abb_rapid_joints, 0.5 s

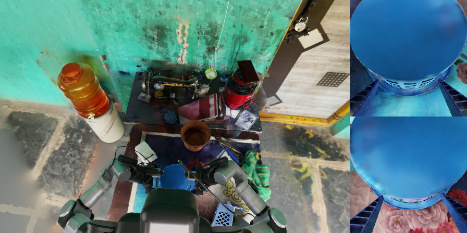R joints -25 -52 26 -114 -78 74 -140, 302 -106 61, -1 61 -79, 100 1 0, 103. L joints -22 46 -25 -113 75 71 139, 300 64 64, 1 -66 -75, -100 -1 0, 103. Camera 25 -50 1274, 50 3 -87, 4 -100 -1
T_ROB_R: MoveAbsJ [-24.6,-51.5,26.3,-113.6,-77.7,73.8,-140.4], vmax, fine, tool0;
T_ROB_R: g_MoveTo 102.8;
T_ROB_L: MoveAbsJ [-22.2,45.7,-25.3,-113.3,75.0,71.3,139.1], vmax, fine, tool0;
T_ROB_L: g_MoveTo 103.0;

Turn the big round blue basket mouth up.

T_ROB_R: MoveAbsJ [-24.3,-51.3,26.1,-114.0,-77.6,73.5,-140.3], vmax, fine, tool0;
T_ROB_R: g_MoveTo 84.7;
T_ROB_L: MoveAbsJ [-21.9,45.6,-25.3,-113.4,75.5,71.1,139.6], vmax, fine, tool0;
T_ROB_L: g_MoveTo 93.6;
